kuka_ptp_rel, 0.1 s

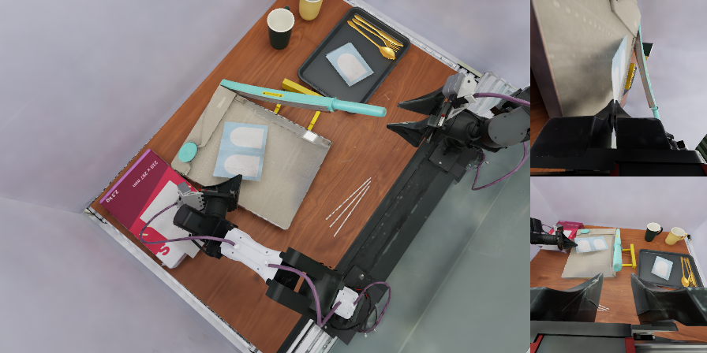R joints 74 60 60 -24 61 22, 214 -84 309, 96 18 -20, 18 -98 0, 55. L joints 11 119 74 -7 58 -44, 453 232 90, 49 -76 -43, 24 -35 90, 1. Camera 268 330 954, 14 -18 -97, -78 -62 0

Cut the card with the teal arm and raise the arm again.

R: GRIP(55.1)
L: PTP_REL {A1 -0.20, A2 0.20, A3 0.14, A4 -0.39, A5 -0.62, A6 0.43}
L: GRIP(0.0)
